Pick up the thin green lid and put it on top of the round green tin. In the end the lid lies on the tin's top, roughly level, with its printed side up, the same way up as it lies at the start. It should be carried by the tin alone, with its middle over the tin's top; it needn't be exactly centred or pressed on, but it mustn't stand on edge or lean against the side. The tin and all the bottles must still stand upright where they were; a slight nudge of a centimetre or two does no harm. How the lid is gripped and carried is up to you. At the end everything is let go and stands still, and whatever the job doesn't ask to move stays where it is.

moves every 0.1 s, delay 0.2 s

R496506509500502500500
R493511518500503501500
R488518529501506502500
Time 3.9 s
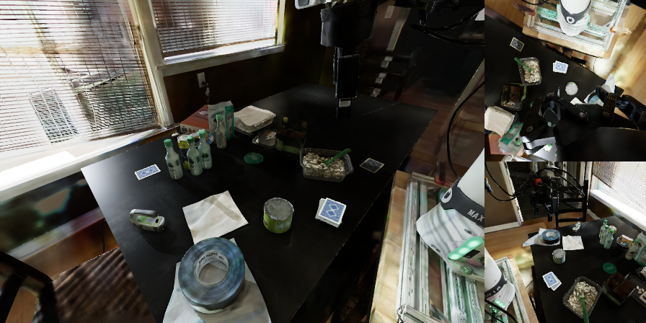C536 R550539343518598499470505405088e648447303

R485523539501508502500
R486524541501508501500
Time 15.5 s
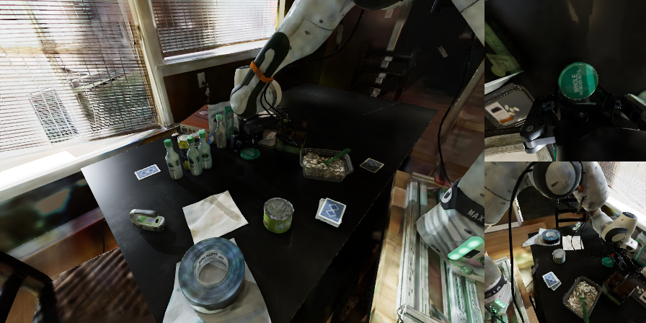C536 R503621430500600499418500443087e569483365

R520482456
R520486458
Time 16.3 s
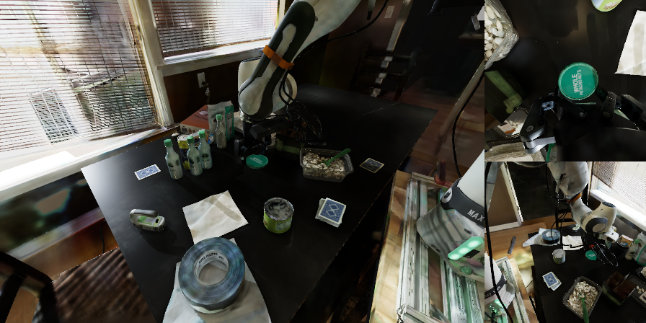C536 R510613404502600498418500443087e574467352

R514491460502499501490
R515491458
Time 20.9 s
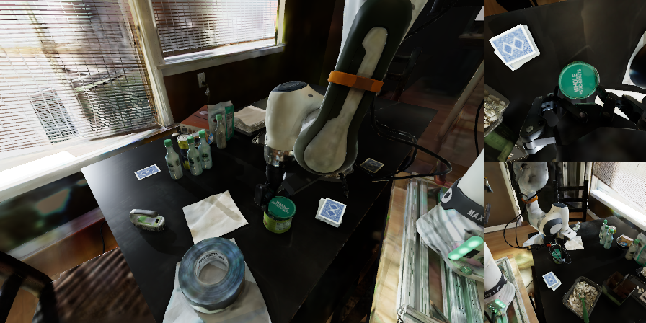C536 R525616353500600500419500442088e579455333

R499495502
R498490504
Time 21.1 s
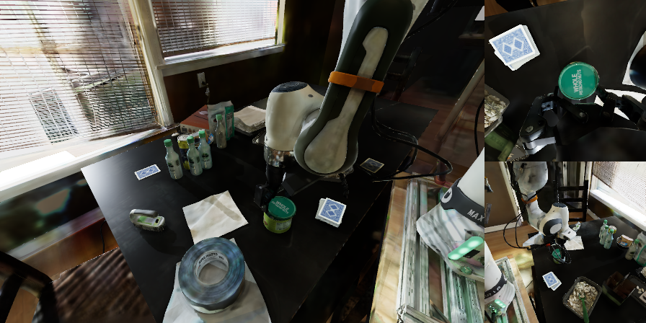C536 R525616353500600500419500442088e579455333

R497477506
R496465506
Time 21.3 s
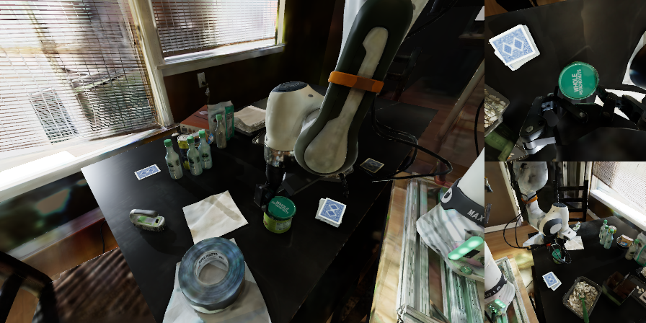C536 R525616353500600500419500442088e580455333

R497449505
R498437504
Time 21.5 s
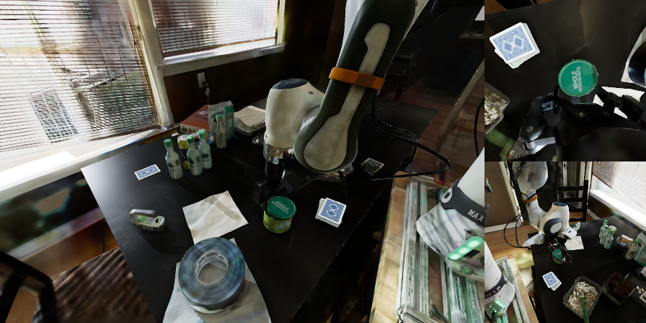C536 R524614354499600501419499442088e581454332

R500436501
R502441499
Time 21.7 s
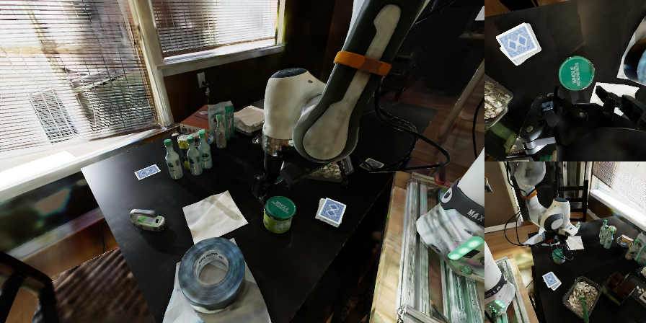C536 R523608355499600501419500442088e586451331

R504460498
R506478497
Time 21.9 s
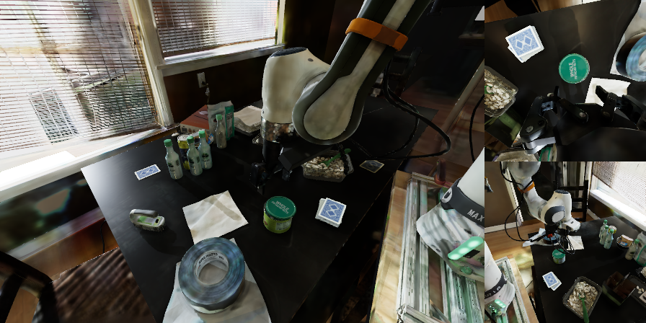C536 R522599356499600501419499442088e594447329

R507492497
R506499497499500497500
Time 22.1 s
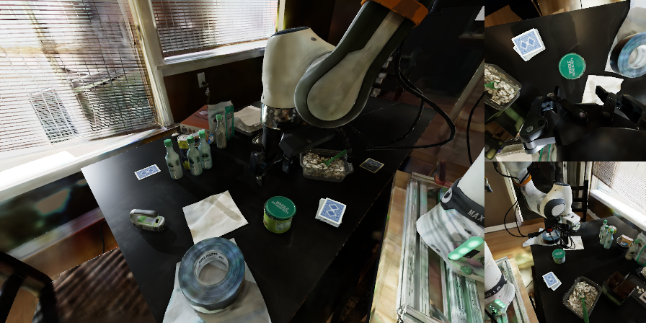C536 R522592356498600501419499442088e600445327

R504501498499500497500
R502500499
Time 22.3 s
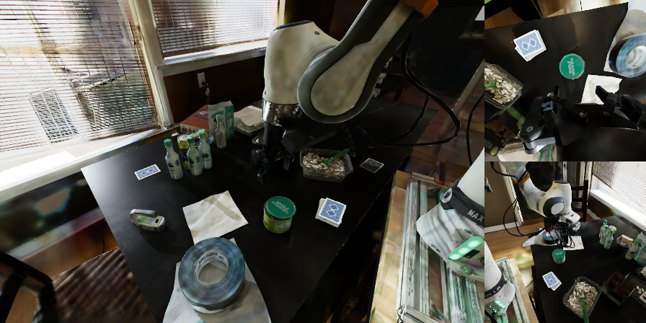C536 R523591356498600501419499442088e601445326

hold
R498498500
